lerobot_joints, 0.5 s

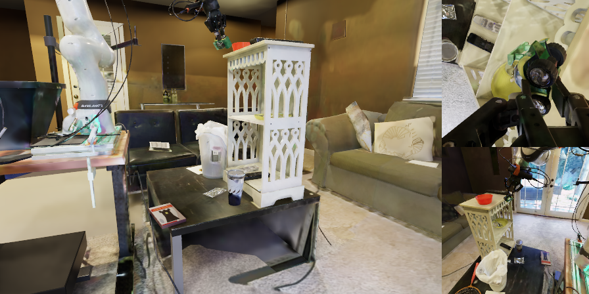R joints -28 -18 23 -119 17 125 51, 575 1 794, 40 10 -91, 81 44 40, 24. Camera 184 -1166 517, 31 93 -21, 95 -32 0
{"j1.pos": -27.8, "j2.pos": -17.6, "j3.pos": 23.0, "j4.pos": -118.8, "j5.pos": 17.5, "j6.pos": 124.9, "j7.pos": 51.2, "grip.pos": 28}

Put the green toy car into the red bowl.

{"j1.pos": -24.7, "j2.pos": -1.9, "j3.pos": 24.1, "j4.pos": -95.0, "j5.pos": 18.2, "j6.pos": 121.2, "j7.pos": 50.5, "grip.pos": 0}
